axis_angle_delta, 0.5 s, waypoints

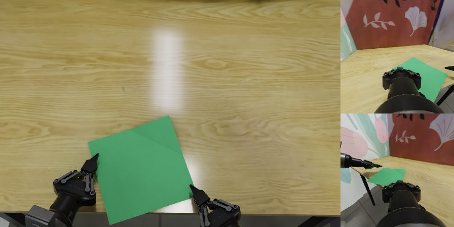R 358 -42 39, 76 52 -39, 56 -83 1, 0. L 426 166 38, 87 -30 -39, -32 -95 0, 0. Camera 113 1 927, 43 1 -90, 1 -100 0

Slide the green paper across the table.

right position: -0.6 1.7 -1.0; rotation: -0.14 0.38 0.92 3.0
left position: 0.0 -0.6 -0.8; rotation: 0.04 0.45 -0.89 1.2
